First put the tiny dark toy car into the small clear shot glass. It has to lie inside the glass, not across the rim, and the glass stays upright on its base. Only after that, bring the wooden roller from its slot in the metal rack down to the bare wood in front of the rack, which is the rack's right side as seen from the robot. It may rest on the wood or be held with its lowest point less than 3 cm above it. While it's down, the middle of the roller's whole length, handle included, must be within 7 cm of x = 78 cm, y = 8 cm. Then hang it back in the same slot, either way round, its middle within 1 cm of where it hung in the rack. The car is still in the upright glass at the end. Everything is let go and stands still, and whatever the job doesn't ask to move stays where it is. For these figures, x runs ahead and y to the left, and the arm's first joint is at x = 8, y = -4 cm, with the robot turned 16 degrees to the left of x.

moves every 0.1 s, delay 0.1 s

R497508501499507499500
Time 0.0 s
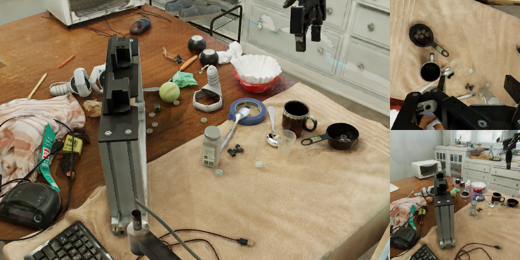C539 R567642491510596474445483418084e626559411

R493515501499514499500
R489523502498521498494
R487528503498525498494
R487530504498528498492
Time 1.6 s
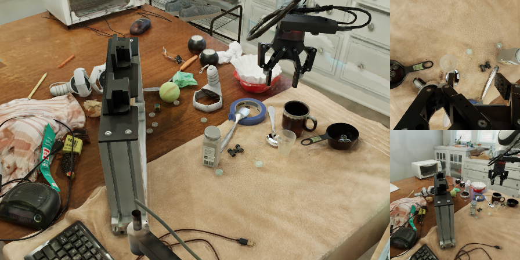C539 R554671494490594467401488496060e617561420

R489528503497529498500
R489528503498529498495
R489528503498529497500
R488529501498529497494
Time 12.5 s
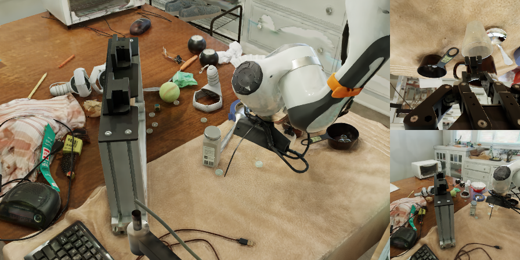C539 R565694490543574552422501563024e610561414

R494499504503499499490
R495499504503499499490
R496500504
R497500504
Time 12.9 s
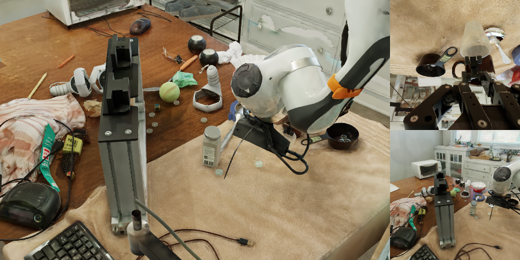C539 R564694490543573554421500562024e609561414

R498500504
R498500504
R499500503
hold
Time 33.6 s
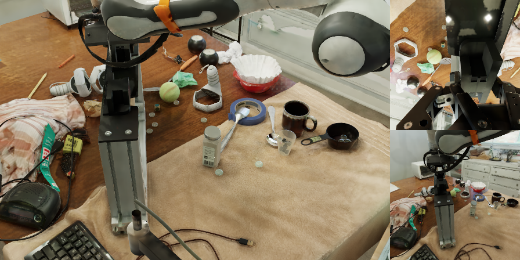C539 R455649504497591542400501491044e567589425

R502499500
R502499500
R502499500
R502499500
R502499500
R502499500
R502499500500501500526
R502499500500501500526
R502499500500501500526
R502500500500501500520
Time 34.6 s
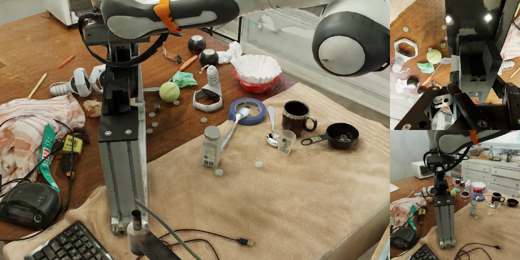C539 R456649505497591542400500491058e567589425

R501502500500501500511
R501503500
R501504499
R500504500
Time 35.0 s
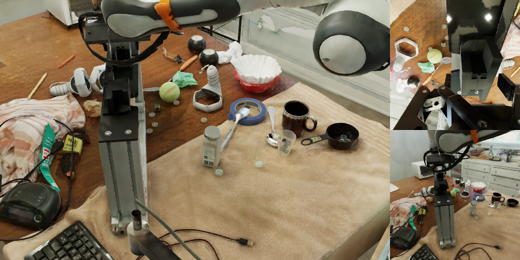C539 R456648505497591542400500492069e567589425

R500503500
R500503500
R500503500
R500502500
hold
R499491495
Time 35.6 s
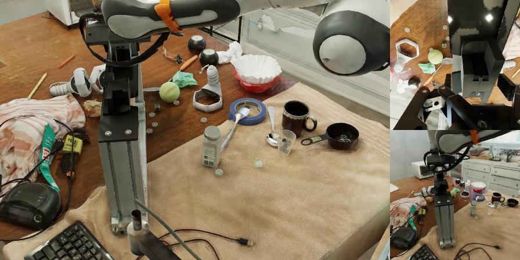C539 R456649505497591542400501492069e567589425

R499481491
R500466484500500501510
R501453479500500500510
R503446476500500500513
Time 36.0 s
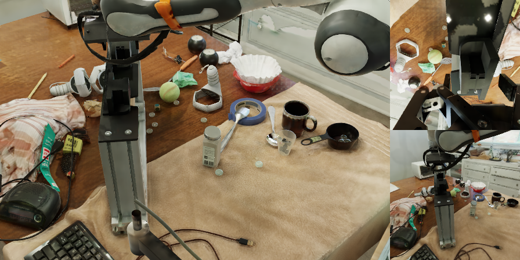C539 R456644502497591542400500492079e568587423

R503444475500500500505
R502460483
R501476491
R500490498
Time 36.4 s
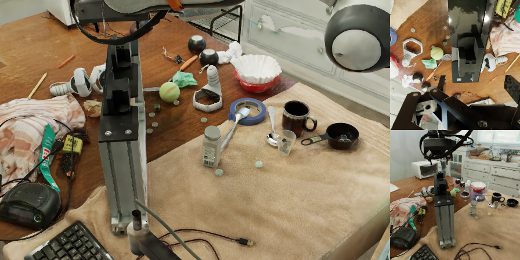C539 R457631495496591542400499492084e570585421

R499497501
R499498501
R498498501
R498498501
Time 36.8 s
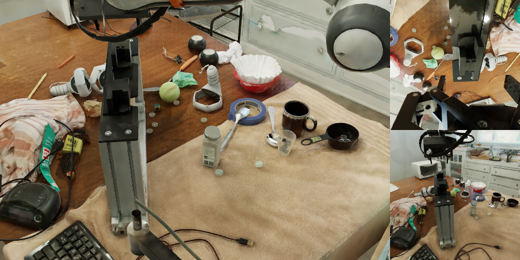C539 R457630495497591542400500493084e570584421

R498498501
R497499501
R498500501
R498500501
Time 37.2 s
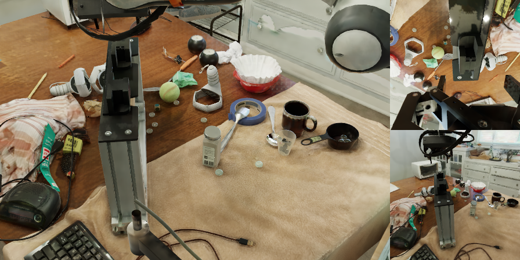C539 R457630495497591542400500493084e569585421

hold
hold
hold
hold
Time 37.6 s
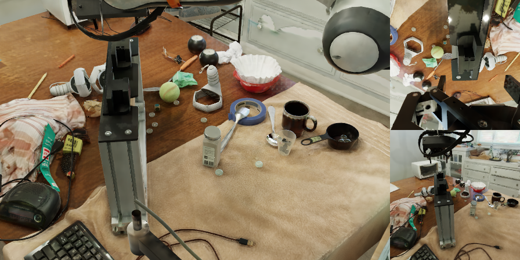C539 R456630496497591542400500492084e569585421

hold
hold
hold
hold
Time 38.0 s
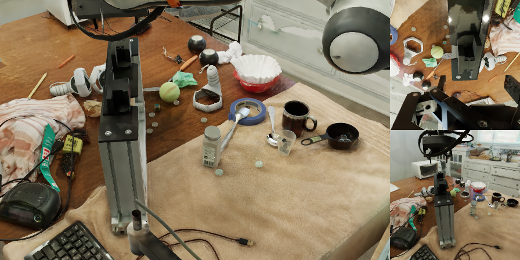C539 R456630495497591542400500492084e569585421

hold
hold
hold
hold
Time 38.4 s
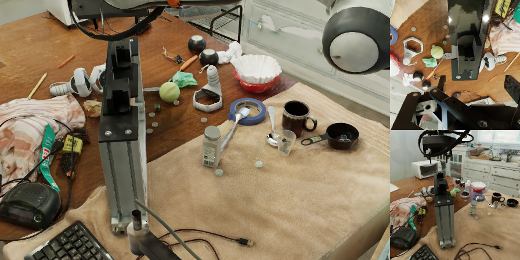C539 R456630496497591542400500492084e569585421

hold
hold
hold
hold
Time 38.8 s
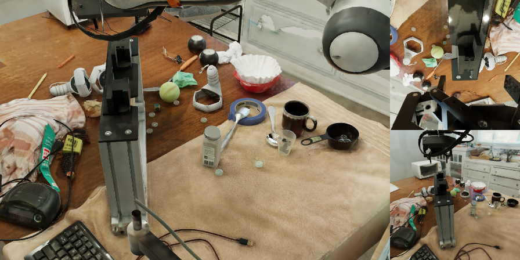C539 R456630496497591542400500492084e569585421

done
